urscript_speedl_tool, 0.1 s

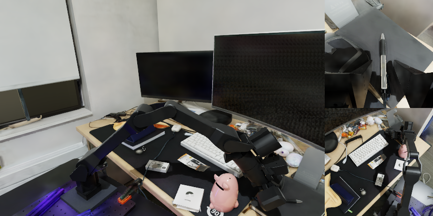R 320 472 480, 61 79 -8, -15 1 -99, 41. Camera 508, -2 33 94, 100 5 0

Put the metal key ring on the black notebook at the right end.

speedl(in_tool([0.008, -0.007, -0.009, 0.04, 0.01, -0.05]), a=5)
rq_move(103)
